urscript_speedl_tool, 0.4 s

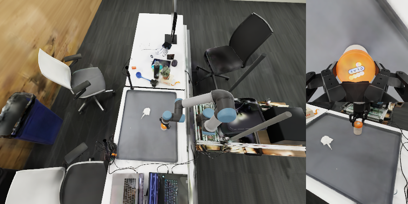R 122 1419 451, 0 100 0, 69 0 -73, 67. Camera 1502, 0 89 45, 100 0 0

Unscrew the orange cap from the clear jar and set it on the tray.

speedl(in_tool([0.000, -0.001, 0.007, 0.00, 0.00, -1.74]), a=5)
rq_move(173)
